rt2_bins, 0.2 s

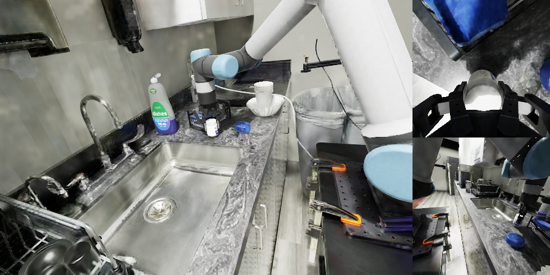R 600 -210 51, -1 0 -100, -87 -50 0, 45. Camera 275 530 421, 39 -80 -46, -92 -36 -15

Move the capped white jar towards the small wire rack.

0 128 128 126 128 128 128 181
